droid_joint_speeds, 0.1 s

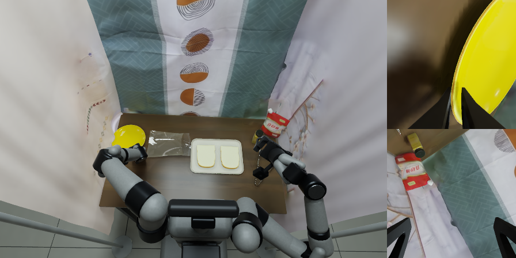R joints 51 67 127 -140 24 -41 -83, 278 -272 429, 77 0 -64, 34 84 42, 89. L joints -72 41 -115 -77 -119 -28 -27, 444 359 27, 56 37 -74, 62 40 67, 11. Camera -120 32 1186, 53 -1 -85, 0 -100 1

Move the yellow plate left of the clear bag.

[0.00, 0.00, 0.00, 0.00, 0.00, 0.00, 0.00, 0.01, 0.00, -0.03, 0.00, 0.02, 0.00, -0.03, 0.00, 1.00]
